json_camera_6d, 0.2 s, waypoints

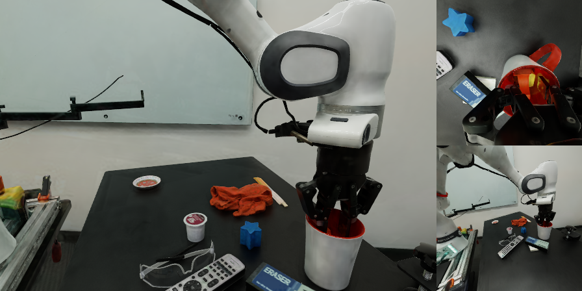R 198 146 416, 1 96 28, 99 -5 12, 38. Camera 346, 0 -96 -28
{"arm": {"position": [0.198, 0.146, 0.416], "rotation": [-0.126, -0.278, 0.952, 0.992, -0.049, 0.117], "gripper": 0.038}}

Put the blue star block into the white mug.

{"arm": {"position": [0.193, 0.109, 0.405], "rotation": [-0.124, -0.275, 0.953, 0.992, -0.037, 0.118], "gripper": 0.038}}
